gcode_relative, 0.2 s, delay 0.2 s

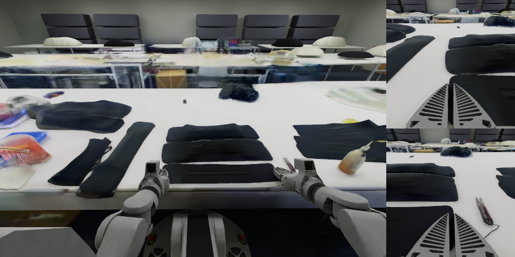R 275 -375 16, 86 1 -50, 1 -100 1, 8. L 266 165 16, 86 2 -50, 2 -100 0, 8. Base. Camera -234 25 576, 84 -1 -54, -1 -100 0

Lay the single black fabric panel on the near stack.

T1 G91 G1 X-1.3 Y-3.3 Z8.0 A-0.1 B0.7 C-0.4 S0.0
T2 G91 G1 X-0.5 Y-1.0 Z10.1 A-0.1 B0.4 C-0.1 S0.0
